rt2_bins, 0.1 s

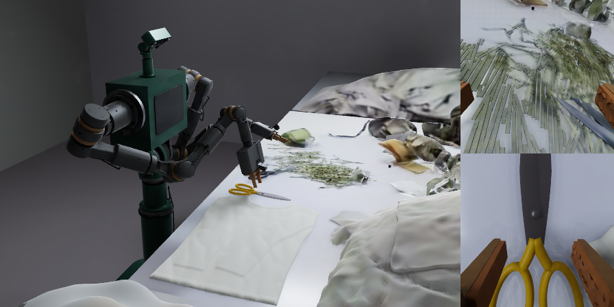R 436 23 52, 27 -2 -96, -8 -100 0, 39. L 435 435 91, 94 2 -35, 12 -96 26, 72. Camera 947 -1675 815, -32 88 -34, 94 34 0

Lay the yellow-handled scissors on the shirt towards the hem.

0 128 129 126 128 128 128 120 128 128 128 128 128 128 0
